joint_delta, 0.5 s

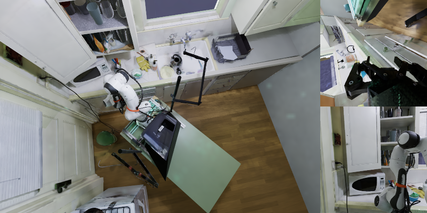R joints -19 28 26 -148 -73 113 96, 295 -113 -1, -18 -79 -58, 26 53 -81, 88. Camera -373 123 1689, 18 -21 -96, -76 -65 0

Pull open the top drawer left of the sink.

R570709415636450427599500
